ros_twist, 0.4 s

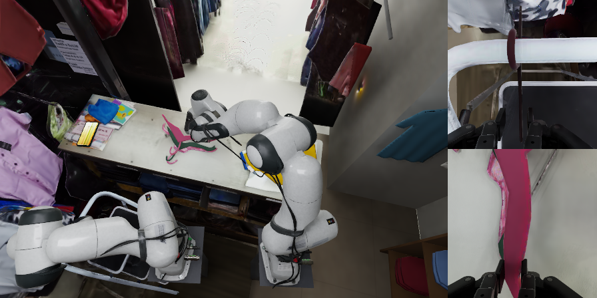R 515 118 89, 3 -3 -100, 100 -4 3, 24. L -16 761 -169, 7 28 -96, 96 -29 -2, 31. Camera -171 -3 1184, 50 3 -87, 3 -100 -1

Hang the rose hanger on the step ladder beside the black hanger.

right_twist: {linear: {x: -0.002, y: 0.000, z: -0.002}, angular: {x: 0.00, y: 0.00, z: 0.01}}
right_gripper: {position: 0.000}
left_twist: {linear: {x: -0.002, y: -0.008, z: 0.107}, angular: {x: 0.00, y: 0.00, z: 0.01}}
left_gripper: {position: 0.030}
